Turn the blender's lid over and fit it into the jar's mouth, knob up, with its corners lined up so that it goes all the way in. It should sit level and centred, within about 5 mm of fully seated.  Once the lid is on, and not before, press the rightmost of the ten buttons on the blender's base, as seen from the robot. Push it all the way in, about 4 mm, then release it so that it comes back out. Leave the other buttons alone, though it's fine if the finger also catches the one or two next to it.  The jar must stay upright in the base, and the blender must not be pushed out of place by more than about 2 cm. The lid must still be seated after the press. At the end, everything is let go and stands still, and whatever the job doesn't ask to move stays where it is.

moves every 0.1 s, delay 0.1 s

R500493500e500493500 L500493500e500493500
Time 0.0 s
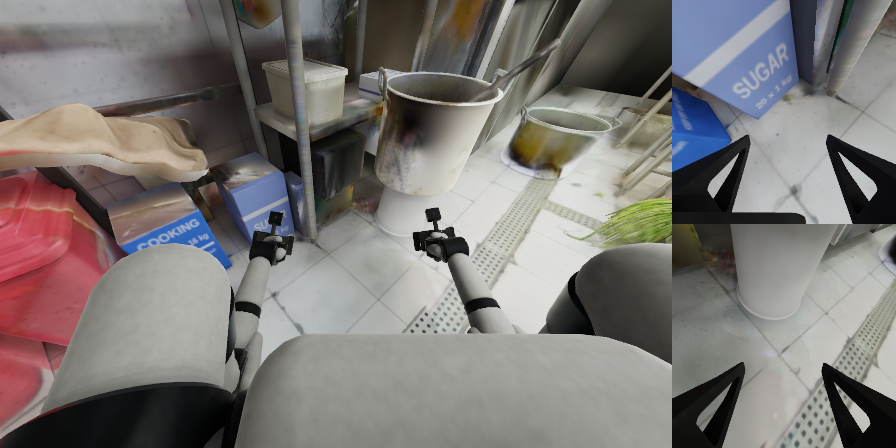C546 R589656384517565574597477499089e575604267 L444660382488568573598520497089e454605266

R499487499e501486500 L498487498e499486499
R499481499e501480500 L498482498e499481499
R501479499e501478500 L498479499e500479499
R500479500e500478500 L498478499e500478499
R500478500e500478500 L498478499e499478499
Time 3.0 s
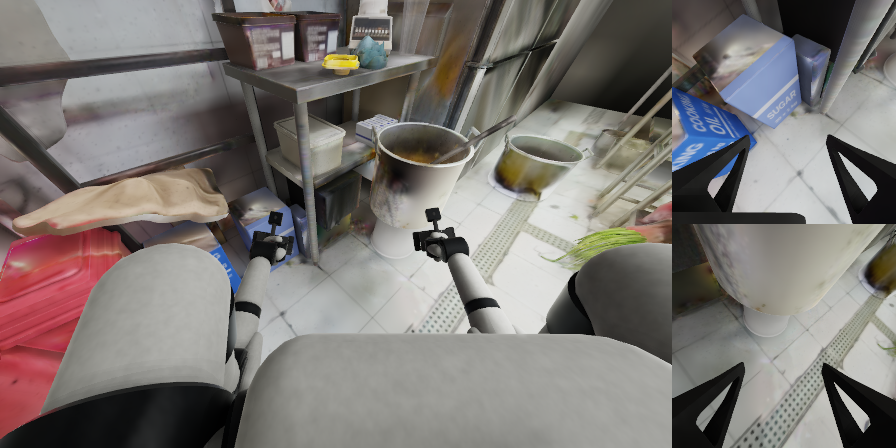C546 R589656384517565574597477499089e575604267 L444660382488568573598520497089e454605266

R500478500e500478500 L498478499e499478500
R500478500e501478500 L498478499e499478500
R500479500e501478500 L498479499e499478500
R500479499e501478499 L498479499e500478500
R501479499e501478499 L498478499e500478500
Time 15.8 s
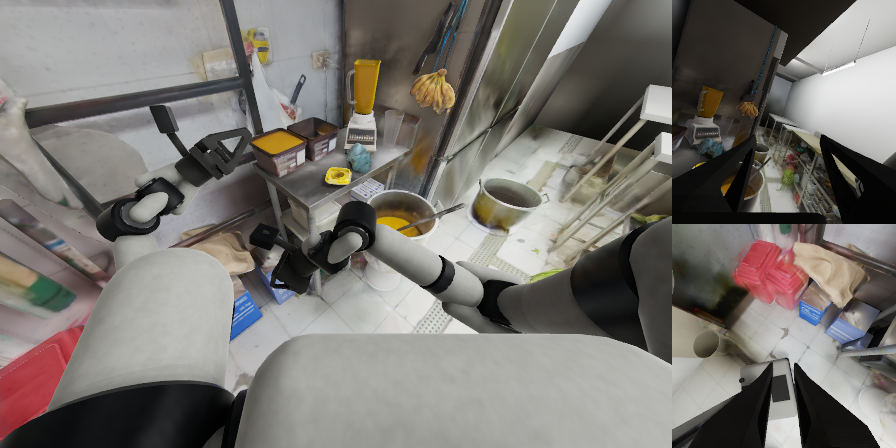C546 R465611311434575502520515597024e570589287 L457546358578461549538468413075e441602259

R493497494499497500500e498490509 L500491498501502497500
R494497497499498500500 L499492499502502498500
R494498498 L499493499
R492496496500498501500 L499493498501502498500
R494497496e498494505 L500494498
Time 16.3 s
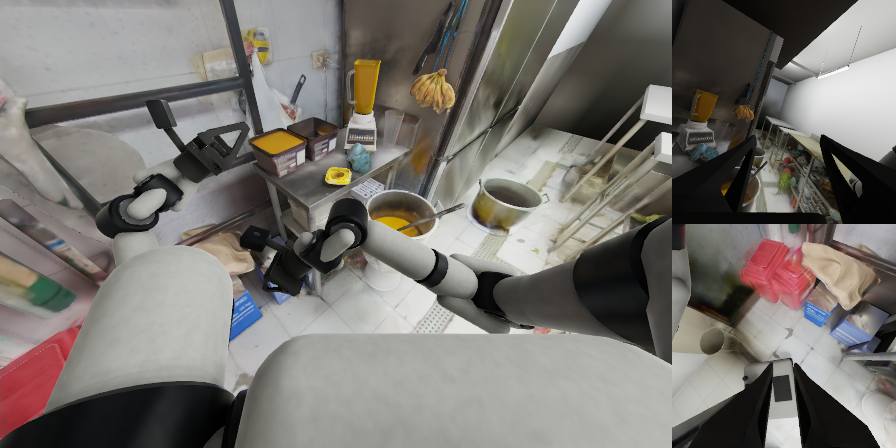C546 R462610308434575497516517597024e568586290 L457543357578458546535468412075e442601261

R499500498 L499497499
L499498500
L499499500
L498499500
L498499500
L499498499
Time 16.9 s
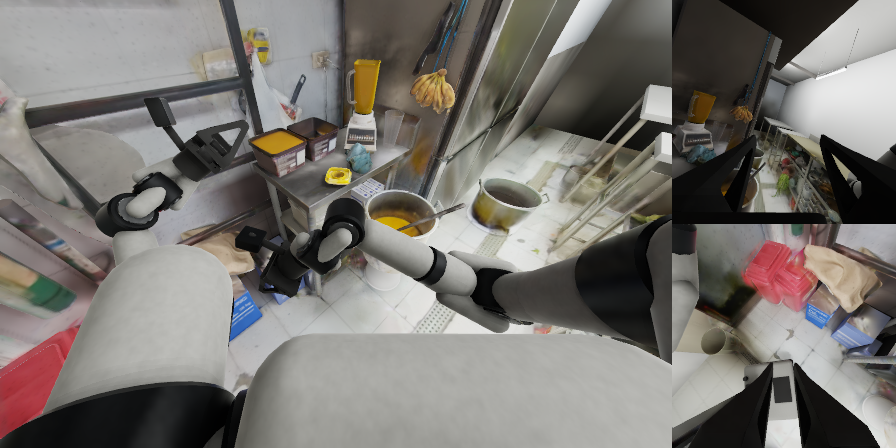C546 R461609308434575497514517598024e568585291 L457542357578457545534468411075e442601261

L500498499
hold
B505499501
B509497501
B514496500
B517494500
B518494500
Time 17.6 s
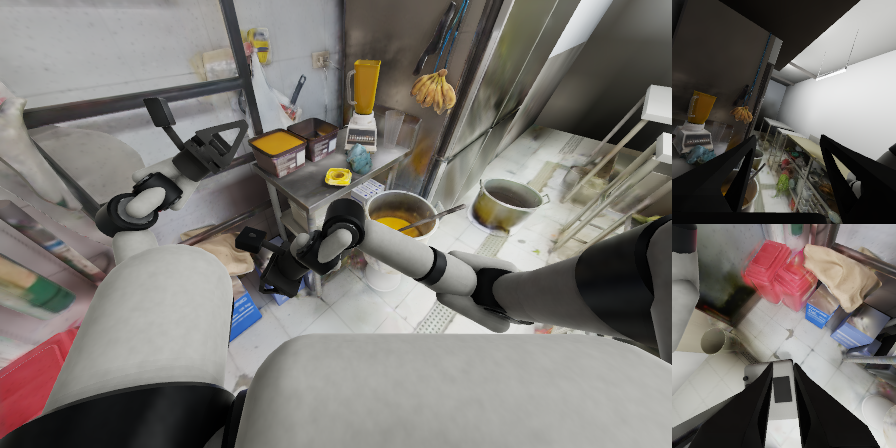C546 R461609307434575497514517598024e568585291 L457542357578457545533468411075e442601261

B518493500
B518493500
B518493500
B519493500
B519493500
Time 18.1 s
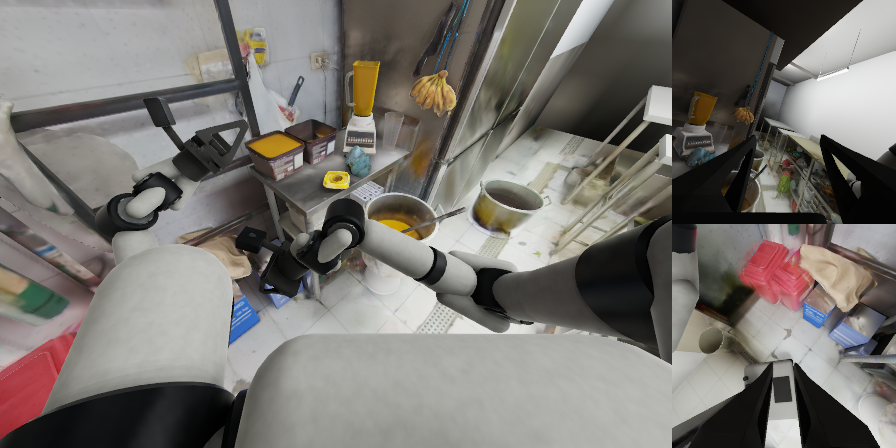C546 R461609307434575497514517598024e568585291 L457542357578457545533468411075e442601261

B519493500
B519493500
B518494500
B518494500
B518494500
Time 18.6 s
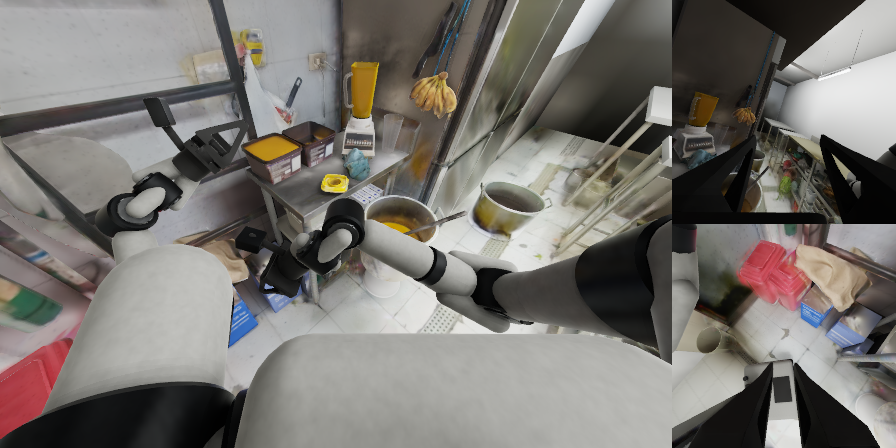C546 R461609307434575497514517598024e568585291 L457542357578457545533468411075e442601261

B518493500
B518493500
B518493500
B518493500
B519493500
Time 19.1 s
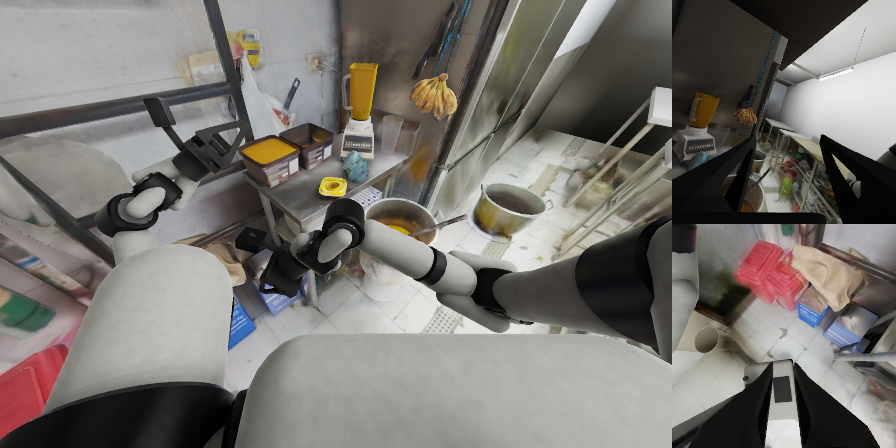C546 R461609307434575497514517598024e568585291 L457542357578457545533468411075e442601261

B519493500
B519493500
B519493500
B518493500
B518493500
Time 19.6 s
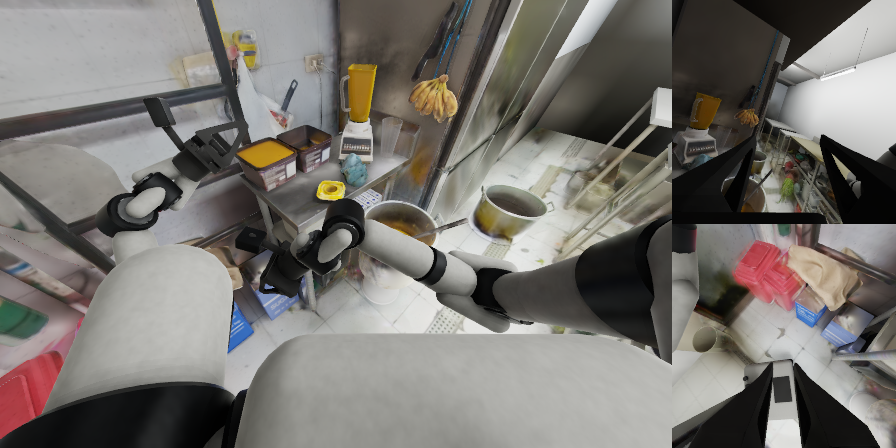C546 R461609307434575497514517598024e568585291 L457542357578457545533468411075e442601261

B518493501
B518494500
B518494500
B518494500
B518493500
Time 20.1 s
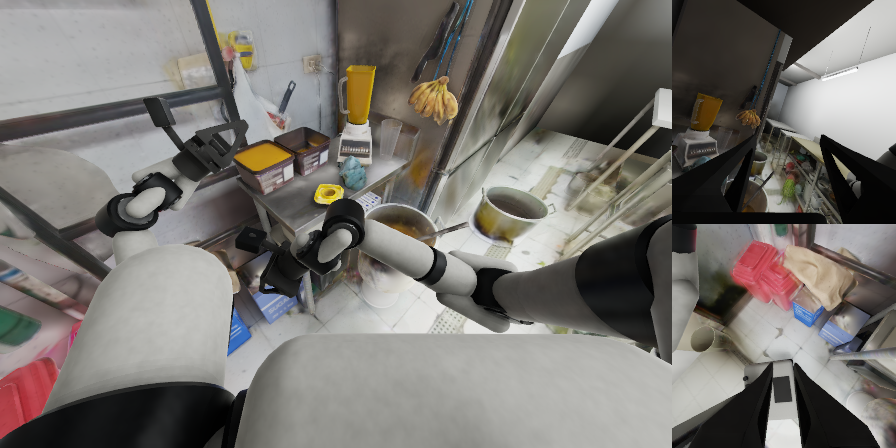C546 R461609307434575497514517598024e568585291 L457542357578457545533468411075e442601261

B519493500
B519493500
B519493500
B518493500
B518493500
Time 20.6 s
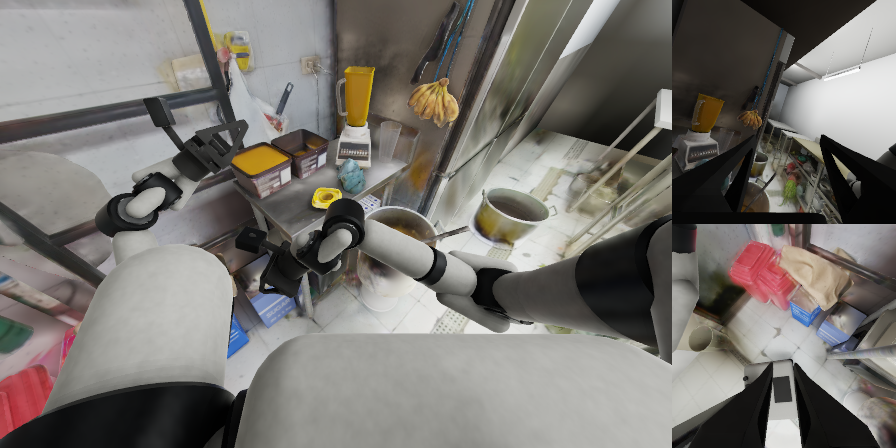C546 R461609307434575497514517598024e568585291 L457542357578457545533468411075e442601261

B518493500
B518493500
B519493500
B519493500
B519493500
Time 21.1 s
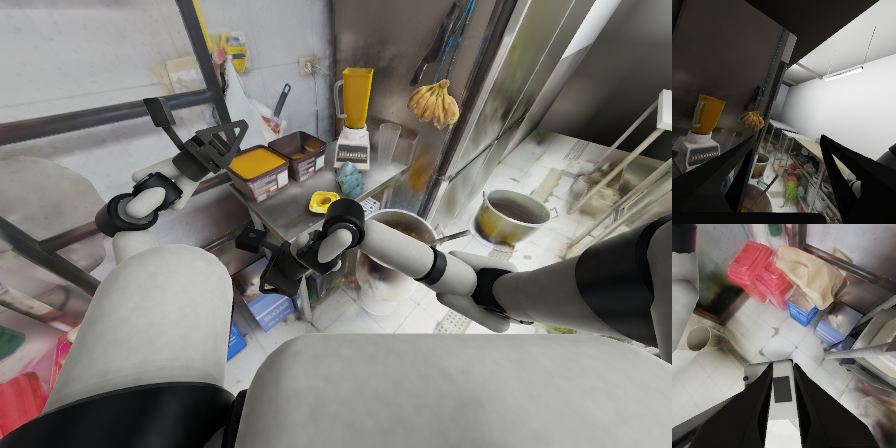C546 R461609307434575497514517598024e568585291 L457542357578457545533468411075e442601261

B518493500
B518494500
B518494500
B518494500
B518493500
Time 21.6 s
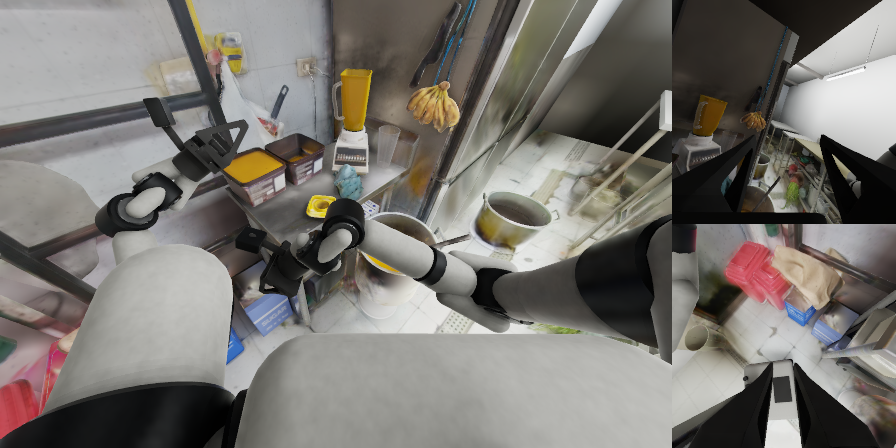C546 R461609307434575497514517598024e568585291 L457542357578457545533468411075e442601261

B518493500
B519493500
B519493500
B519493500
B518493500
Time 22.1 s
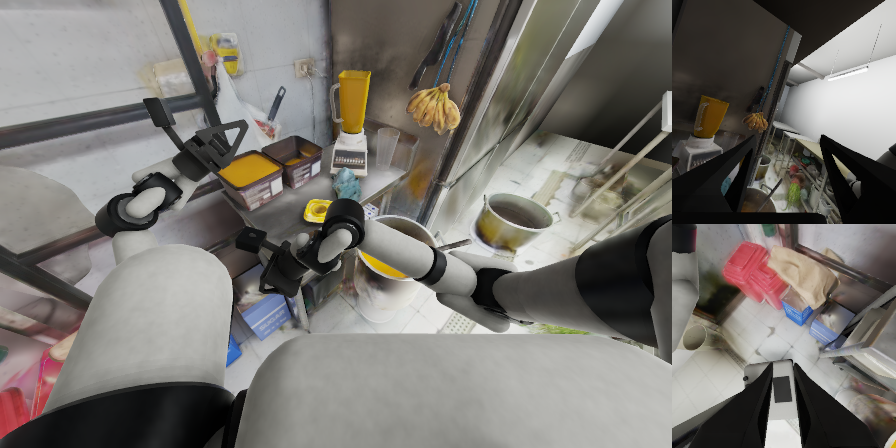C546 R461609307434575497514517598024e568585291 L457542357578457545533468411075e442601261

B518493500
B518493500
B518493500
B519493500
B519493500
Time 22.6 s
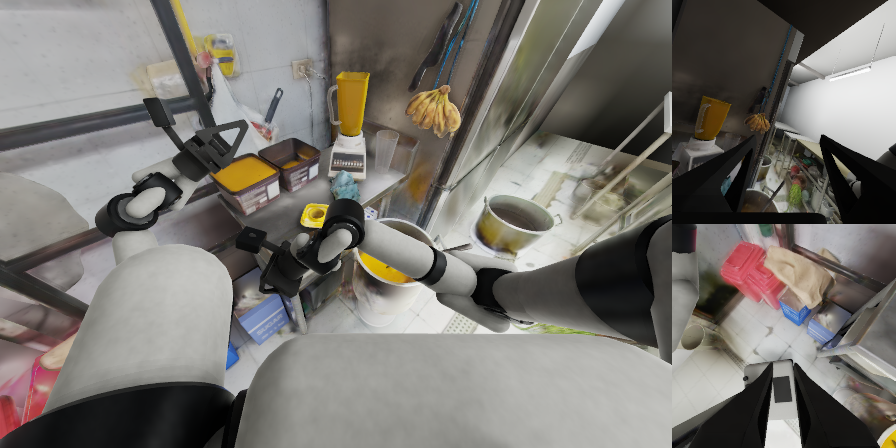C546 R461609307434575497514517598024e568585291 L457542357578457545533468411075e442601261

B519494500
B518494500
B518494500
B518493500
B518493500
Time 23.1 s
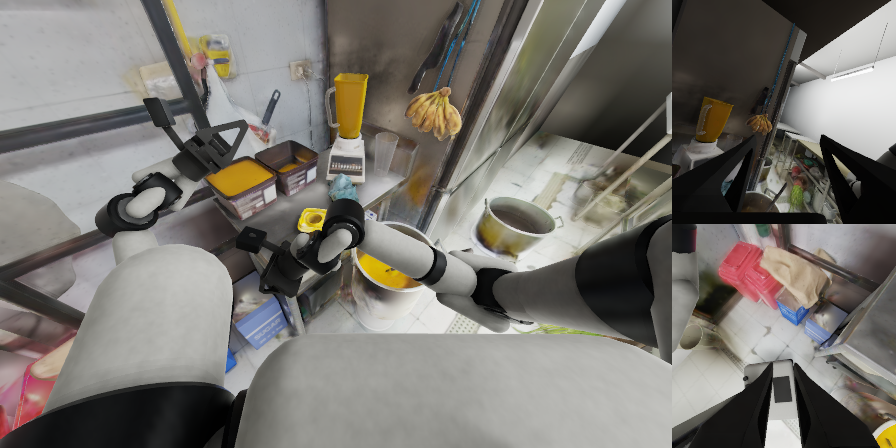C546 R461609307434575497514517598024e568585291 L457542357578457545533468411075e442601261

B518493500
B518493500
B518493500
B519493500
B519493500
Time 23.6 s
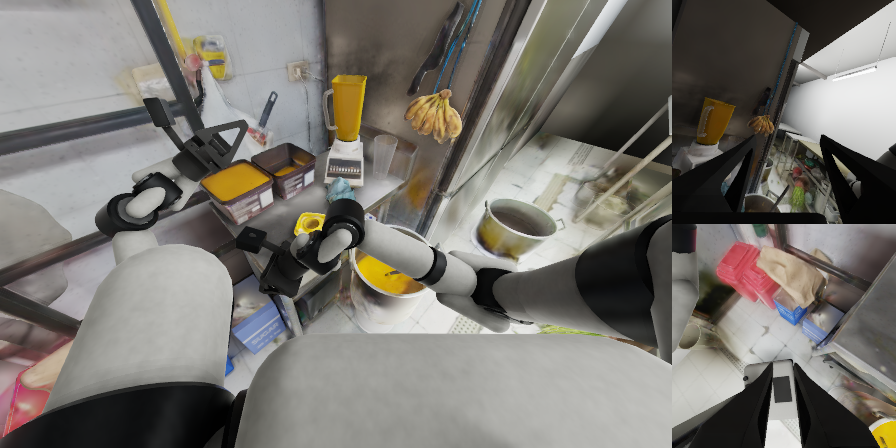C546 R461609307434575497514517598024e568585291 L457542357578457545533468411075e442601261

B519493500
B519493500
B518493500
B518493500
B518494500
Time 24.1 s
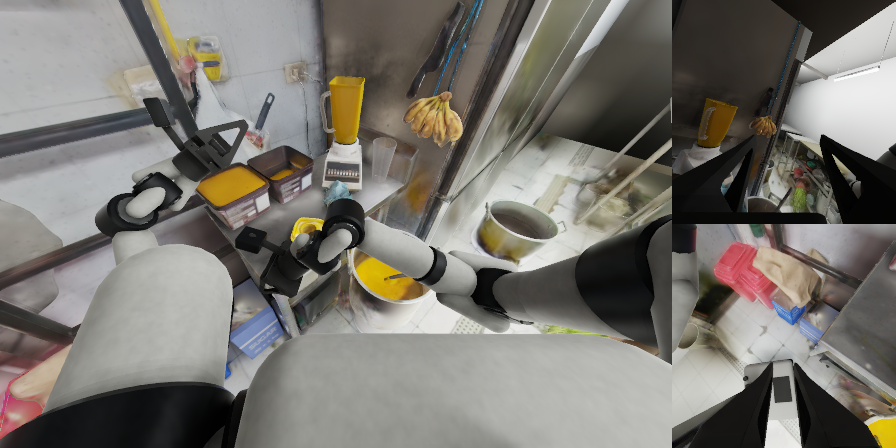C546 R461609307434575497514517598024e568585291 L457542357578457545533468411075e442601261

B518494500
B518494500
B518493500
B518493500
B519493500
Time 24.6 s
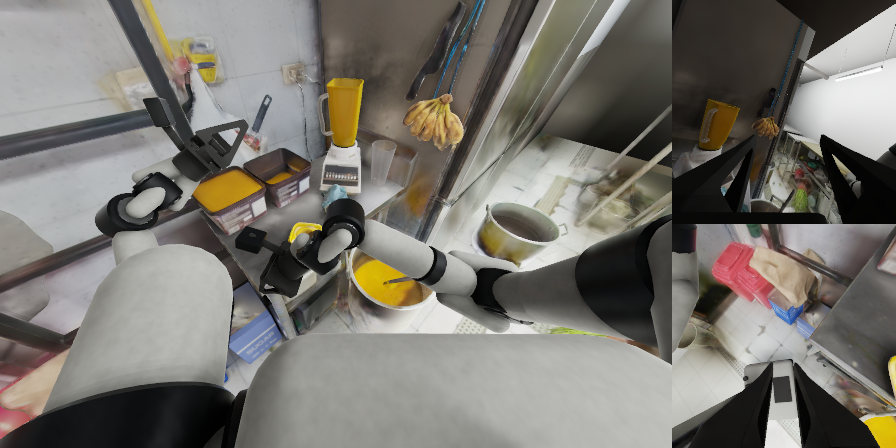C546 R461609307434575497514517598024e568585291 L457542357578457545533468411075e442601261

B519493500
B519493500
B518493500
B518493500
B518493500
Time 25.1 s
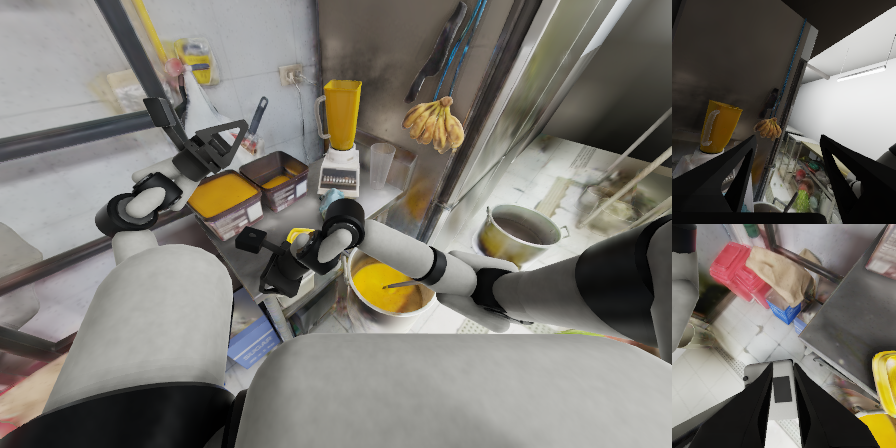C546 R461609307434575497514517598024e568585291 L457542357578457545533468411075e442601261

B518493500
B519493500
B519494500
B519494500
B518494500
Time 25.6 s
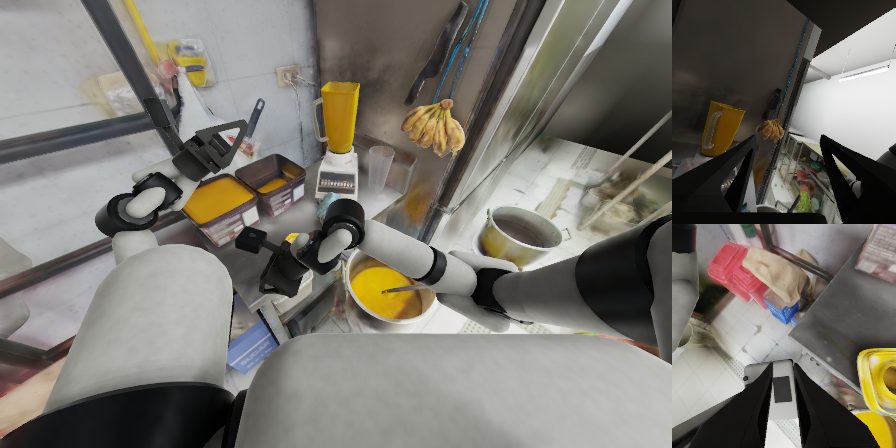C546 R461609307434575497514517598024e568585291 L457542357578457545533468411075e442601261

B518493500
B518493500
B518493500
B519493500
B519493500
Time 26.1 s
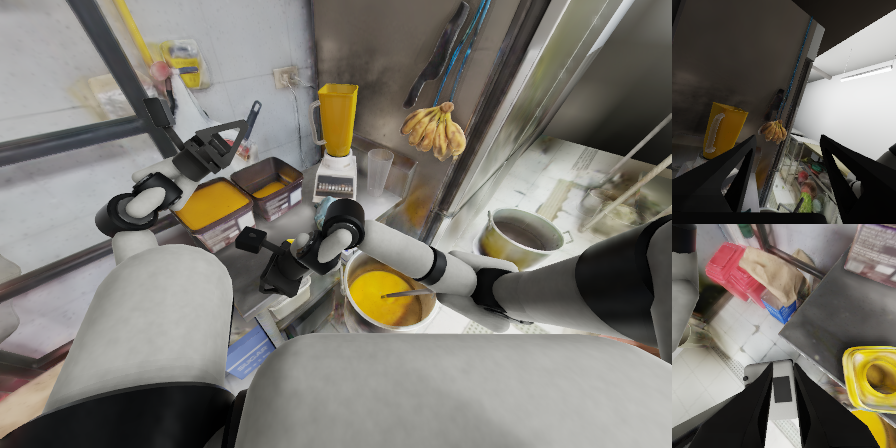C546 R461609307434575497514517598024e568585291 L457542357578457545533468411075e442601261

B519493500
B518493500
B518493500
B518493500
B518493500
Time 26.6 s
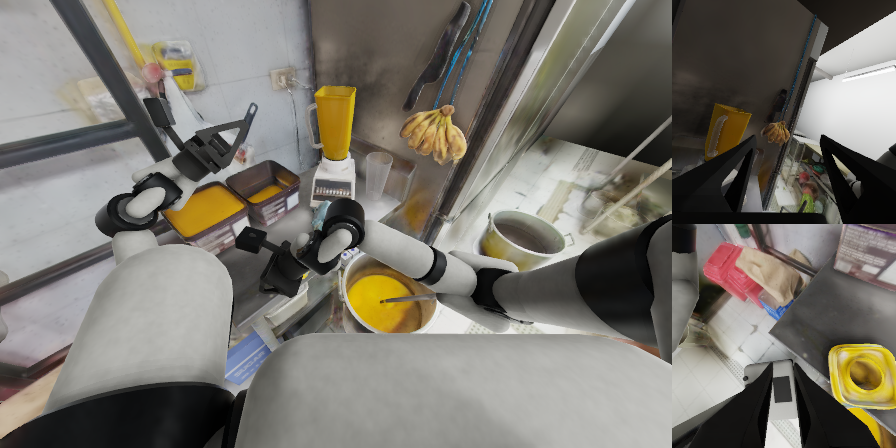C546 R461609307434575497514517598024e568585291 L457542357578457545533468411075e442601261

B518493500
B518493500
B518494500
B519494500
B519494500
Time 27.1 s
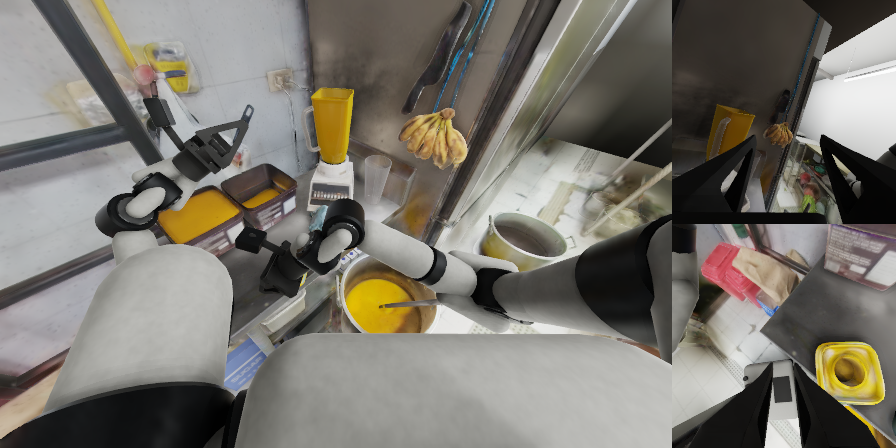C546 R461609307434575497514517598024e568585291 L457542357578457545533468411075e442601261

B519493500
B518493500
B518493500
B518493500
B518493500
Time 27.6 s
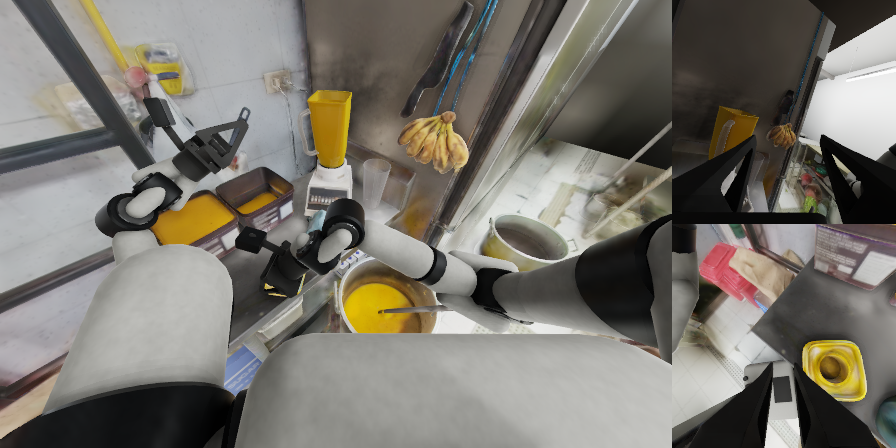C546 R461609307434575497514517598024e568585291 L457542357578457545533468411075e442601261

B519493500
B519493500
B519493500
B514495500
B509496500
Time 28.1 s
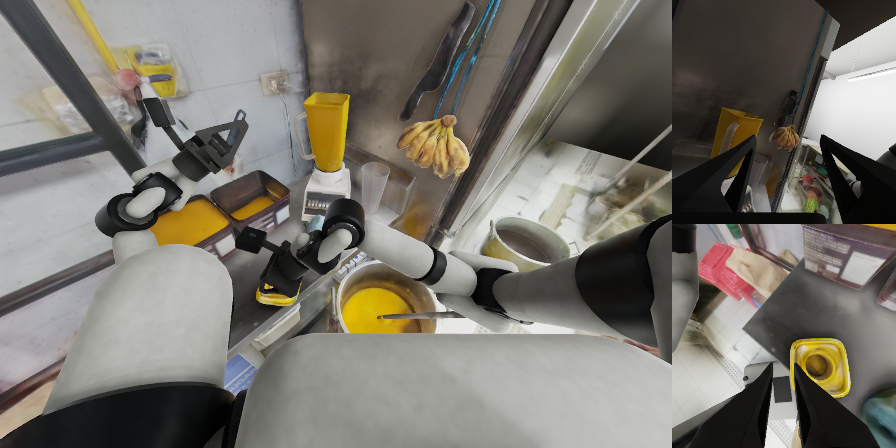C546 R461609307434575497514517598024e568585290 L457542357578457545533468411075e442601261

hold
hold
hold
hold
R499515500499499500500
R499528501
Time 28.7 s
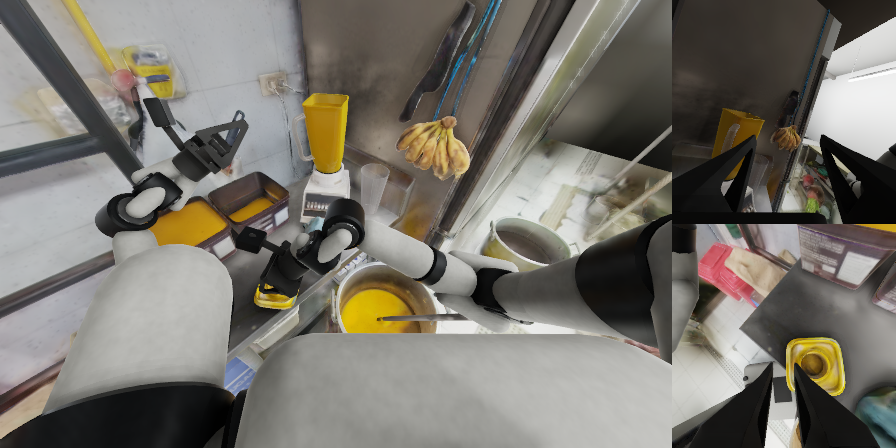C546 R461610307433574497514517598024e568585291 L457542357578457545533468411075e442601261

R503533501
R502525501
R500518500501499500500
R500516499
R501514499
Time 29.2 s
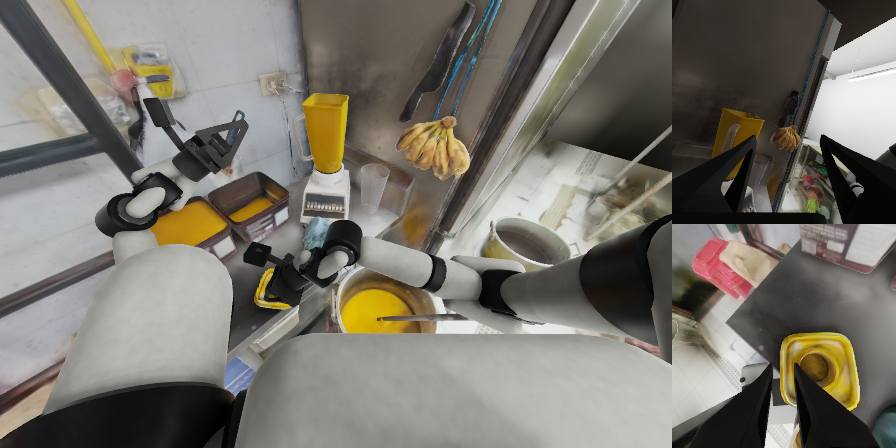C546 R461622308434575496514517598024e571584290 L457542357578457545533468411075e442601261

R500509500
R500507498
R499507498
R500508498
R500508499
